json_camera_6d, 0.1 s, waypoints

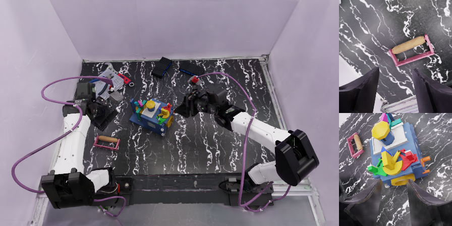R 43 -24 900, -82 -21 54, 57 -43 70, 37. L -289 34 890, 10 8 99, 76 63 -13, 47. Camera 962, -1 -50 -87
{"right": {"position": [0.043, -0.024, 0.900], "rotation": [-0.088, -0.879, -0.468, 0.570, -0.430, 0.701], "gripper": 0.037}, "left": {"position": [-0.289, 0.034, 0.890], "rotation": [0.639, -0.770, -0.001, 0.763, 0.633, -0.127], "gripper": 0.047}}

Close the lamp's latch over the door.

{"right": {"position": [0.045, -0.038, 0.905], "rotation": [0.062, -0.981, -0.184, 0.648, -0.101, 0.755], "gripper": 0.038}, "left": {"position": [-0.302, 0.053, 0.911], "rotation": [0.841, -0.527, 0.121, 0.540, 0.818, -0.198], "gripper": 0.047}}
